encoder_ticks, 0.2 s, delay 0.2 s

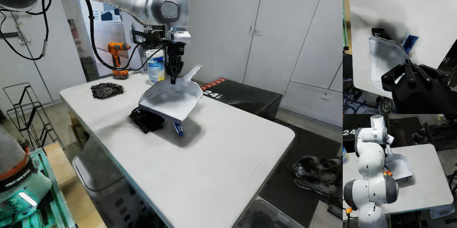R joints -1 23 -7 -89 1 104 66, 635 -75 155, -13 -1 -99, 95 27 -13, 6. Camera 143 -598 437, 56 63 -54, 73 -68 -4
2040,2305,1973,1041,2056,3237,2801,6

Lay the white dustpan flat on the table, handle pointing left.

2123,2238,2054,932,1979,3272,2612,0
